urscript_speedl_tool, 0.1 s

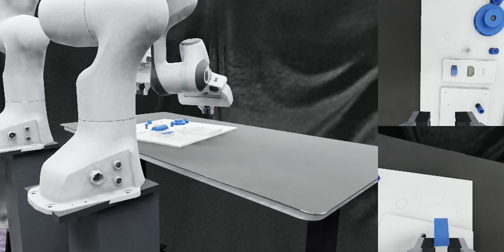R 70 148 1147, 23 84 50, 90 1 -43, 11. L -194 87 1271, -8 99 -11, 83 1 -55, 22. Camera 235, 0 18 98, 100 0 0

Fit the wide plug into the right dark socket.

speedl(in_tool([-0.002, -0.001, -0.003, 0.02, -0.02, 0.03]), a=5) # right
rq_move(255) # right
speedl(in_tool([0.020, 0.122, -0.008, -0.02, -0.19, -0.09]), a=5) # left
rq_move(177) # left
